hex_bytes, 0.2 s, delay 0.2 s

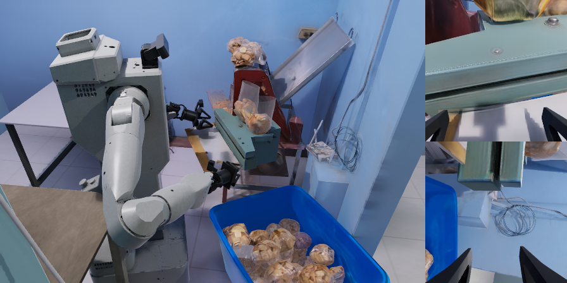R 114 877 1059, 66 26 70, 21 -96 16, 46. L -15 881 1483, 92 38 12, 12 2 -99, 89. Camera 952, 0 56 83, 100 0 0

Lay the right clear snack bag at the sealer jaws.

83D8EC8C57FA80D6807AE80080080080080080001C
